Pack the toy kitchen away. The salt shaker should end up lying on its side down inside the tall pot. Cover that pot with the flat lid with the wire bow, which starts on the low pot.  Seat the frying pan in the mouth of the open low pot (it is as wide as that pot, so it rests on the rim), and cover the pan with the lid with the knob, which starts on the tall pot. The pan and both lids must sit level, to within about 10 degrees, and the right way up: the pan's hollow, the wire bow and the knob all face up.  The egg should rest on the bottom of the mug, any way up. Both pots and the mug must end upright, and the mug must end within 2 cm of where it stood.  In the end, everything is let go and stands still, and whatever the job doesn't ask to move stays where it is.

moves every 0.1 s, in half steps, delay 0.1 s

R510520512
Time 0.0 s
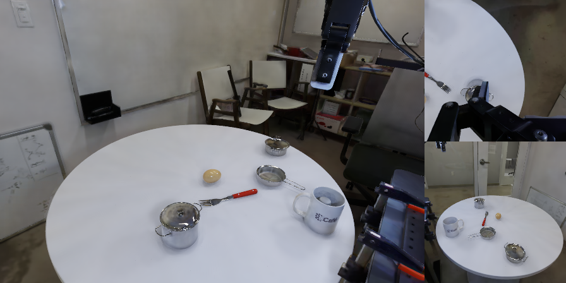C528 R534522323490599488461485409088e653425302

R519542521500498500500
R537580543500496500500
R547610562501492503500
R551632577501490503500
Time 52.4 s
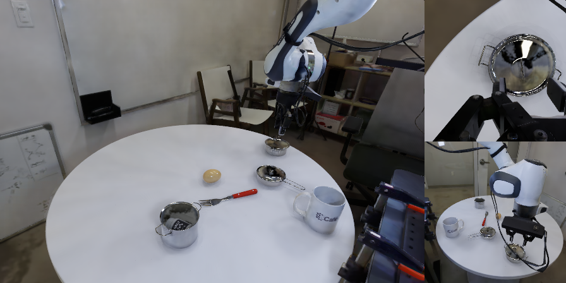C528 R572606471498600502508502400052e592470377

R504500496
R504500497
R504500500
R504500500
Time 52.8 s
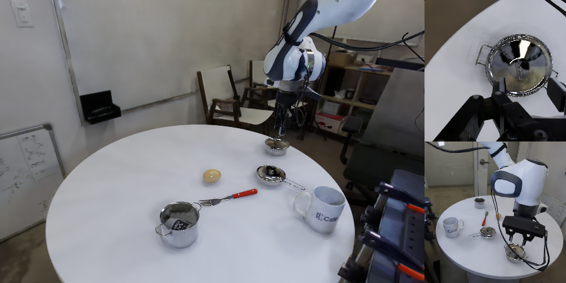C528 R572606470499600500509500400052e592470377

R504500502
hold
hold
hold
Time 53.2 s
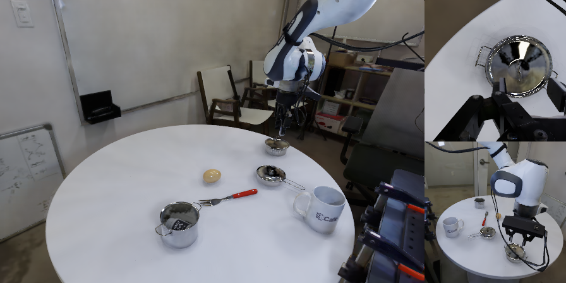C528 R572606470499600500508500400052e592470377

hold
hold
R500518504501498498477
R497536510500496500477
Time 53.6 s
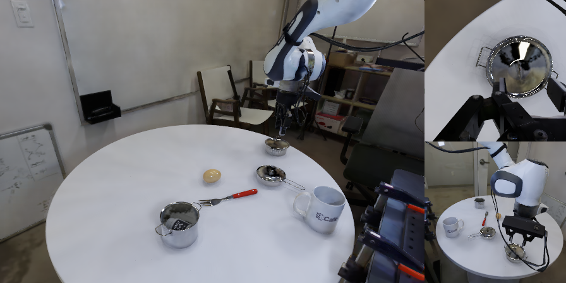C528 R572606470499600500508500400048e592471378

R497552510500496500480
R497562510500496500489
R496558504
R495550502
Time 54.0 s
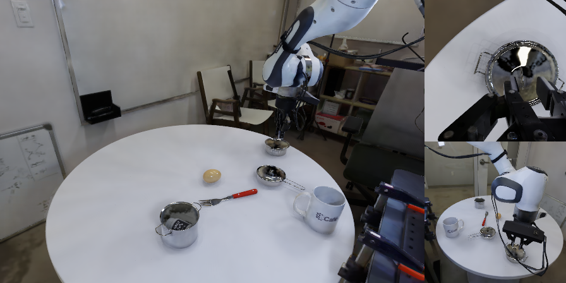C528 R573613470501600499509499400028e591476379

R491532504
R489516508504498504500
R487504509506498505500
R487500509505498507500
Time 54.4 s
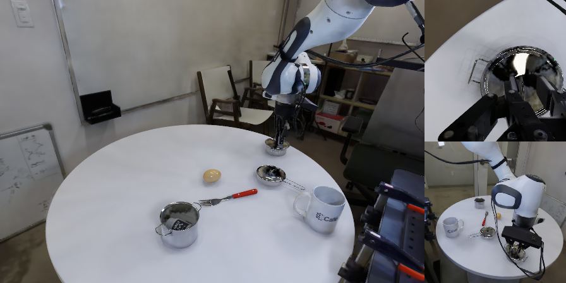C528 R574617470502600498509498400028e591479380

R487500507505498507500
R488500505504498506500
R492500503504498504500
R496500500
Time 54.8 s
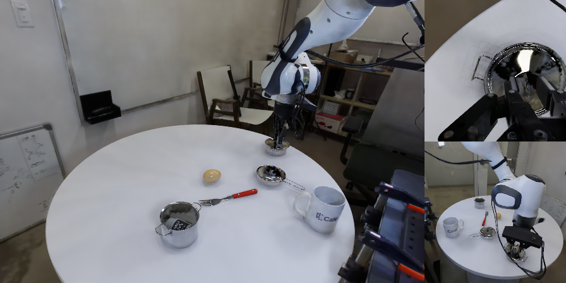C528 R572617471501600500509500400028e591479381

hold
R501500494
R501500494
R503500495
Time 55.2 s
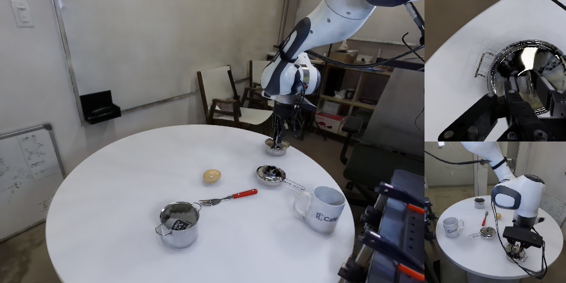C528 R572617471500600501510501401028e591479381

R503500495
R503498495
R503498495
R501498494
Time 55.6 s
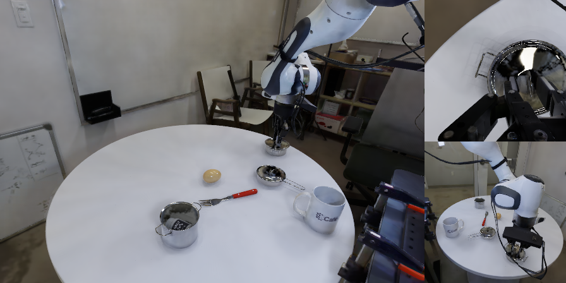C528 R572617472499600501510501401028e591479381

R501498494498500499472
R501500494498500499472
R500500496498500499475
R498496499500500500485
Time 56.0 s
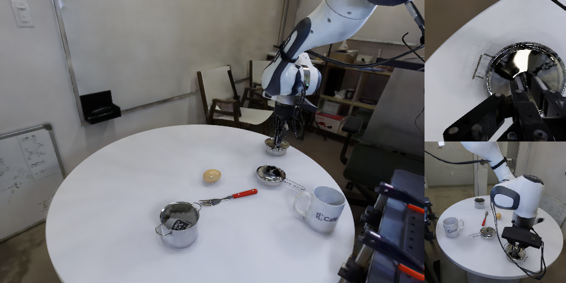C528 R572618471500600501510501401007e591479381

R497496501500500500494
R497496501
R497496501
R497496501
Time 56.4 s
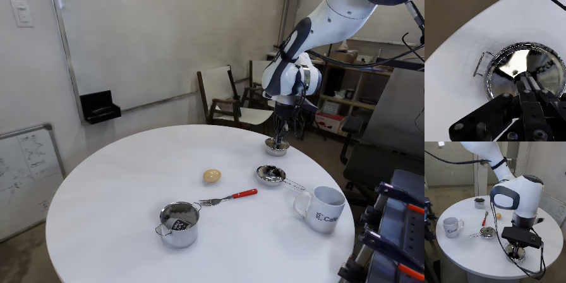C528 R572617471500600501510501401002e591478380

R497496501
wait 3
R505478487
R510456471
R486440462498502499498
R460432455500504500498
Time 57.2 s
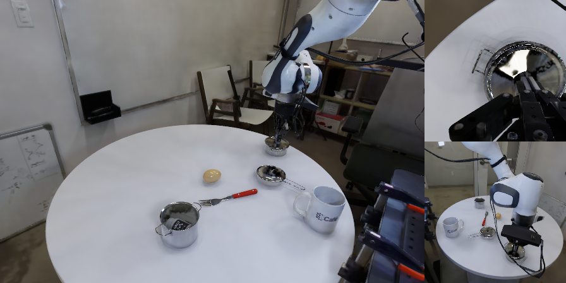C528 R571614469499600500510500401002e591475378

R430444420501508498498
R413462384499512497498
R404476358500516496498
R403484350502516496498
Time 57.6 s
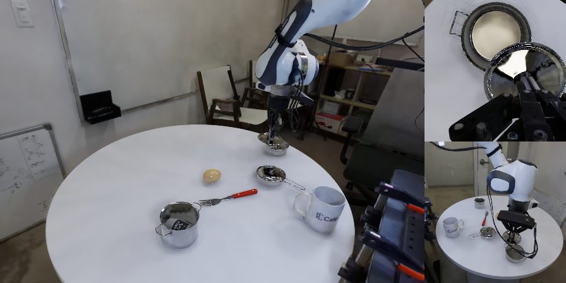C528 R557607455498600499508499400002e586466370

R406484352503518495498
R411482357504518497498
R414480365504520497498e470454422
R412478368505520498498
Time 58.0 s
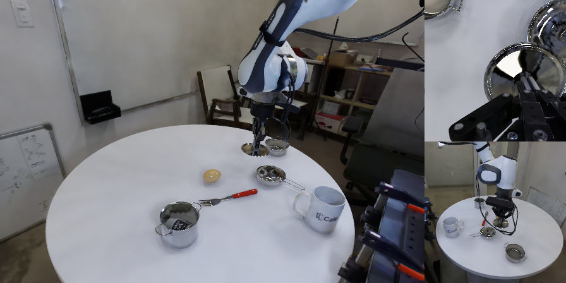C528 R540606431499600498502498400002e579460358

R411478370505518498498
R406478367505518498498
R403480368505516498498
R400482369505516498498
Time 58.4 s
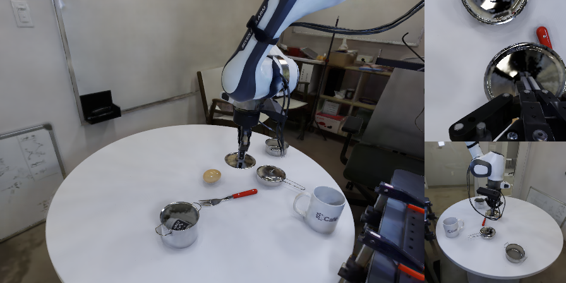C528 R524603408499600498494498400002e574455346

R400482374505516498498
R400484378507518499498
R401484381507518499498
R400484383505518498498e478504433
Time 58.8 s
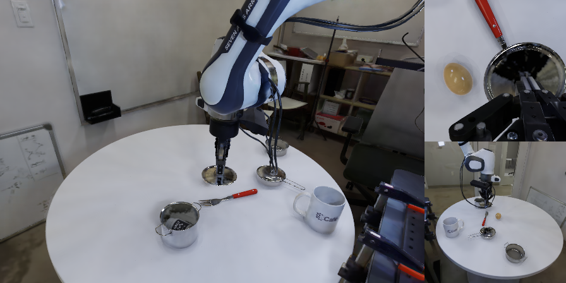C528 R507601385499600498488498401002e570454333

R397484385505516498498e477510435
R393484388506516496498
R405502408504514496498
R420522428504512496498
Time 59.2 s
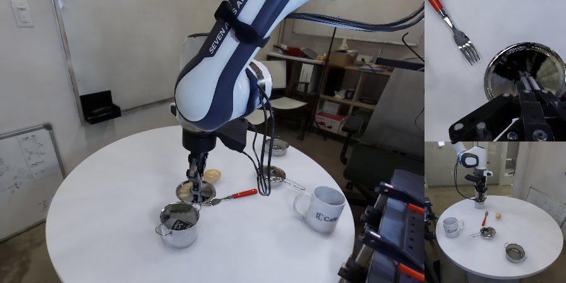C528 R492598363498600498482498402002e567454323

R445554472504510496498
R463580506505506494498
R479584523504506496498
R486578524504504497498
